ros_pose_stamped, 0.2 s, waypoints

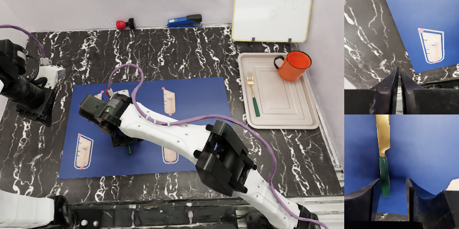R 246 141 29, 33 5 -94, 28 -96 4, 39. L 267 369 120, 15 -5 -99, -26 -97 1, 0. Camera 2 -1 702, 44 2 -90, 2 -100 -1
right_pose: {position: {x: 0.2463, y: 0.1409, z: 0.0291}, orientation: {x: -0.975, y: -0.141, z: -0.169, w: 0.003}}
right_gripper: {position: 0.0387}
left_pose: {position: {x: 0.2666, y: 0.3689, z: 0.1198}, orientation: {x: 0.988, y: -0.129, z: 0.080, w: 0.013}}
left_gripper: {position: 0.0000}

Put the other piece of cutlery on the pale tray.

right_pose: {position: {x: 0.2478, y: 0.1444, z: 0.0307}, orientation: {x: -0.974, y: -0.140, z: -0.178, w: 0.010}}
right_gripper: {position: 0.0389}
left_pose: {position: {x: 0.2661, y: 0.3684, z: 0.1189}, orientation: {x: 0.989, y: -0.128, z: 0.078, w: 0.013}}
